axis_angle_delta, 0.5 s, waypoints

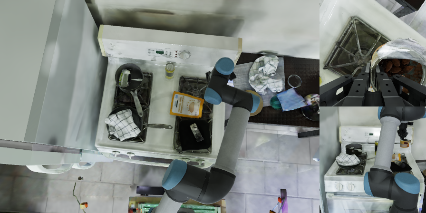R 754 -71 369, -1 0 -100, -83 -56 1, 6. Camera 351 165 1597, 21 2 -98, 10 -99 0

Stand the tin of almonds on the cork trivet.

position: 5.0 -19.7 -13.9; rotation: 0.00 -0.03 1.00 7.2; gripper: 0.0
